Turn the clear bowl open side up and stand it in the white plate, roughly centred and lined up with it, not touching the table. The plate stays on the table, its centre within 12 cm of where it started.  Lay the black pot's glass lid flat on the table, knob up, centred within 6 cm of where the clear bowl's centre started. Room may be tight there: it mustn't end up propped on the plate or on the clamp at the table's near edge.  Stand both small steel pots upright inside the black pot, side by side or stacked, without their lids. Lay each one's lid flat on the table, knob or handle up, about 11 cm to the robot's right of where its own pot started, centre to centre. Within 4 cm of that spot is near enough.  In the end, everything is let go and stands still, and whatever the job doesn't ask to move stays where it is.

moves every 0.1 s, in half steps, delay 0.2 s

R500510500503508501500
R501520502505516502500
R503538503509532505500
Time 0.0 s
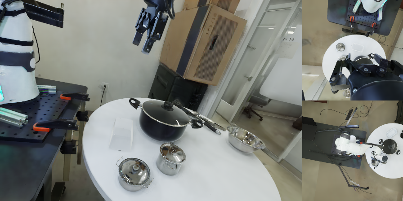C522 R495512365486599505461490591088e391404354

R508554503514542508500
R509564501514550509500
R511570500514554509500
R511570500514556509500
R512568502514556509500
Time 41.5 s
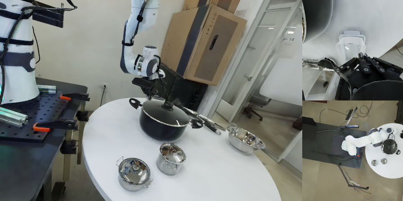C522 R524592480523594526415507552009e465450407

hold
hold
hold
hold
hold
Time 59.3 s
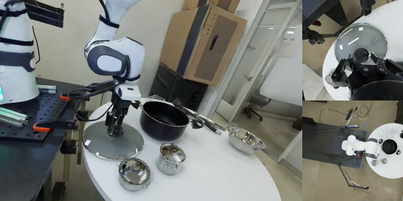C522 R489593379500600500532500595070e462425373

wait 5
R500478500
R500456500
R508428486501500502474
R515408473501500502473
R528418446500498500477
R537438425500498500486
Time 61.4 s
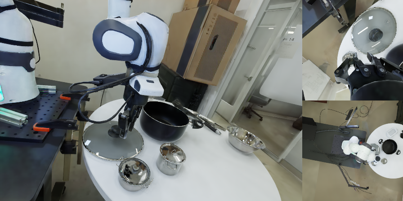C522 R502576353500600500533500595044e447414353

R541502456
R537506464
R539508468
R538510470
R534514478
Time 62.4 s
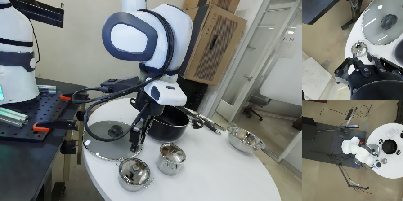C522 R512572336500600499532501595044e447415347

R522536496
R520532496
R519528499
R517524500
R516520502
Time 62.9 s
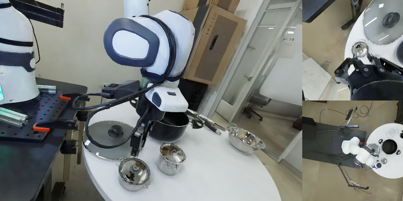C522 R513574335500600499532501595044e449416346

R516518502
R516518502
R514518503
R510514503
R506510504
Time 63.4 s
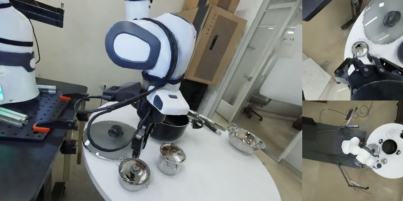C522 R514576335499600500532500595044e451417345

R503502503
R503498503
R501496504
R501496502
R498496501
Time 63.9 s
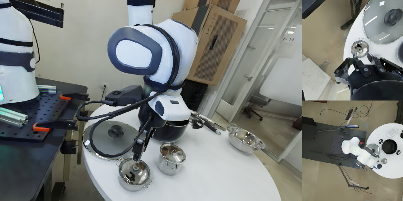C522 R515578335499600501532500595044e453419344

R497496499
R497496497
R496496500
R496496500
R496496501
R496496501
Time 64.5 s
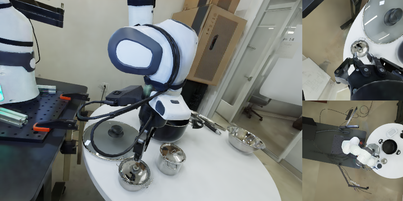C522 R515577335499600501532500595044e453419344

R496514501
R494532502
R494550502
R497566503
R499572503
R503574501
R508556499
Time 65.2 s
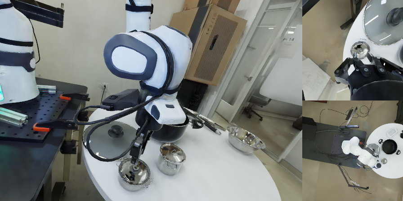C522 R514582335500600500532500595044e456421345

R513538499
R514524499
R513516499
R512514497500500500460
R510514498500500500460
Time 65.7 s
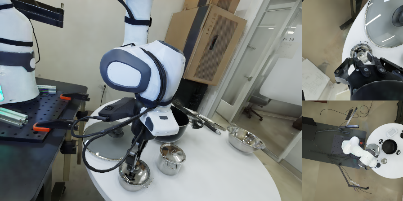C522 R513588336500600501532500595044e461426344

R508514499500500500460
R504512500500502500470
R502506499500502500479
R500506500500500500483
R497506499500500500483
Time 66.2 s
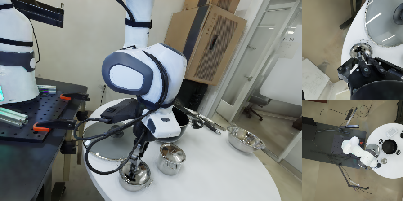C522 R514589336500600500532500595017e462427343

R497506499500500500483
R497506499
R497506499
R497506499
R497506499
R497506499
R497506499
R497482499
R497460499
R497442499
R496426500
R492430501
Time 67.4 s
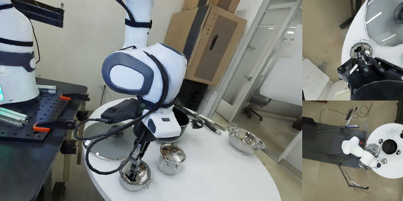C522 R515589335500600500532500595017e462427343

R488442503
R481456505
R479466506
R477470507
R479470506
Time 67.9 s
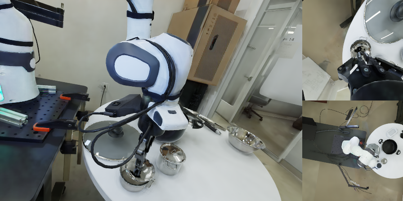C522 R517584335501600499532500595017e458423344

R484470504
R492474501
R498482501
R500492500
hold
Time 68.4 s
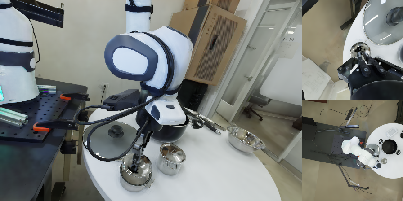C522 R514581335500600500532500595017e455421344

R502506499
R504506499
R504506499
R504506499
R504506499
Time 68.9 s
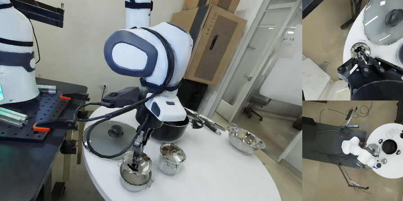C522 R514579336500600500532500595017e454420345

R504506500
R504506500
R504506500
R519510477
R533514457
R547510434
R555508420
R560504416
R548502441
R549508444
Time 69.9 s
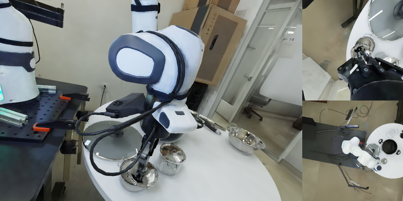C522 R519580326500600500532500595017e456422341

R551516443
R556520435
R543518451
R533542463
R524558478
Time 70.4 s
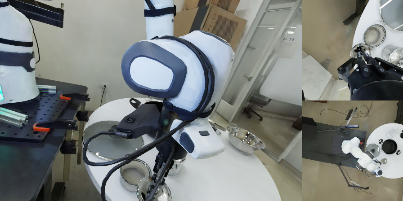C522 R527581314500600500532500595017e459427336

R518566486
R517554489
R516548492
R514540492
R511534496
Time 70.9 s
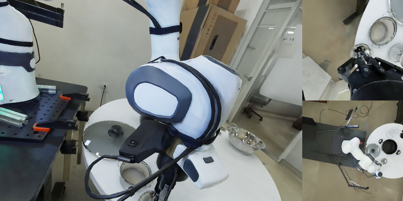C522 R530590311499600501532499595017e464434331

R509530496
R509526496
R508522499
R508520499
R507520502
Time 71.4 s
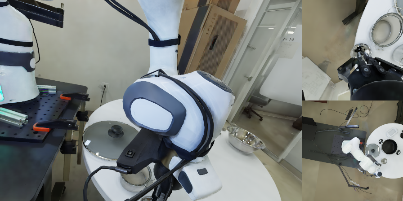C522 R530595311499600502532498595017e467438330

R507516502
R508512499
R508510499
R507510497
R507510497
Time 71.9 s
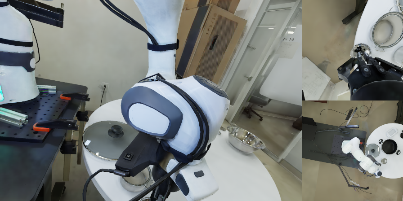C522 R530597312499600502532498595017e468440330

R507508497
R506508500
R504508500
R504508499
R502508499
R500508500
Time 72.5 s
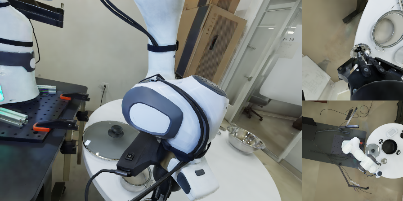C522 R530598312500600500531500595017e468440331

R500508500
R500508500
R498508501
R498508501
R498508501
R498508501
R498508501500502500516
R498508501500502500516
R498508501501502502516
R499502498501502502509
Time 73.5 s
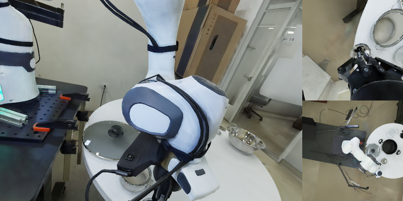C522 R531598312500600500531500595021e469440331

R501494497
R501490497
R497490499
R497492499
R496492500
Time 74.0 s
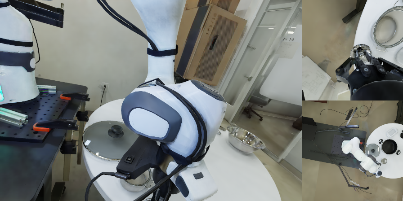C522 R531600312500600500532500595033e469442331

R496492500
R494492500
R496472500
R496452501
R492424514
R486404529
R470420559
R458442583
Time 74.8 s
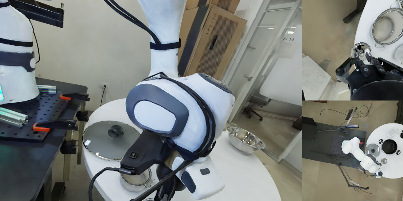C522 R532594311499600500532500595033e468438332

R451466594
R450482601
R453486600
R459488591
R463486581
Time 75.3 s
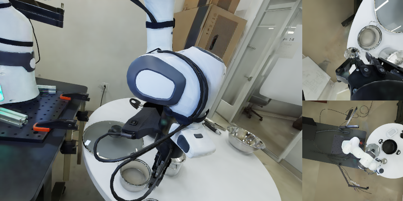C522 R527586325498600501532500595033e463430339

R468486566
R473486551498502494500
R477486541498502494500
R481488533
R485488523
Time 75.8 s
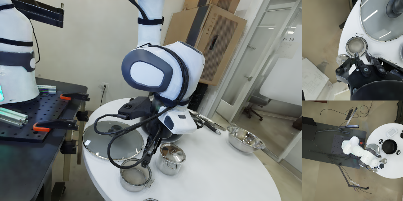C522 R522586339497600501531500595033e462426346

R487490520
R488490518
R488490520
R489490521
R489490521
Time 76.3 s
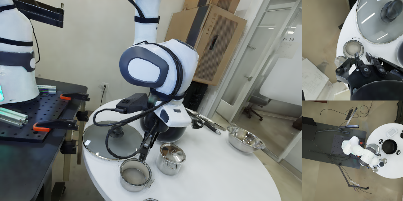C522 R520585343497600500532501595033e461425349

R491490516
R494492511
R496492506
R497492503
R497492503
